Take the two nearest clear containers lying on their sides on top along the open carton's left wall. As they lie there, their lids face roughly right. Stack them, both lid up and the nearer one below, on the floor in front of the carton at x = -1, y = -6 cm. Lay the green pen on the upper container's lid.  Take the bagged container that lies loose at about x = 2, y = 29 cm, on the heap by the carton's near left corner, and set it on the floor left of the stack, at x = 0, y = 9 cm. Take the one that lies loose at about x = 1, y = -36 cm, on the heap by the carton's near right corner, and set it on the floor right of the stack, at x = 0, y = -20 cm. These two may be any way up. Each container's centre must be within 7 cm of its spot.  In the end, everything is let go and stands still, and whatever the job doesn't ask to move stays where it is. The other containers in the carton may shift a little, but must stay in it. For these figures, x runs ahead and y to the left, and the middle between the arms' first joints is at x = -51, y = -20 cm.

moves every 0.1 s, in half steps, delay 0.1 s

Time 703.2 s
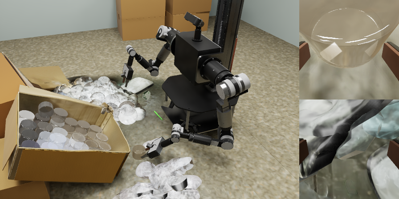C534 R449800749474596490467500594074e515789790 L493840580432569525534500594071e628795561

hold
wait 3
L497500501
L495500502
L496500501
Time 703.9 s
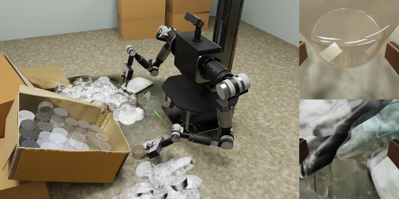C534 R449800749474596490467500594074e515789790 L492840580432569525534500594075e627795561

L496500501
L495500502
L497500503
L497500501500500500483
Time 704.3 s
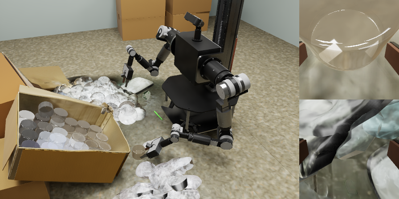C534 R449800749474596490467500594074e515789790 L492840580432569525534500594075e627795562

L500500500500500500483
L500500500500500500485
L500502500500500500485
L500502500500500500485
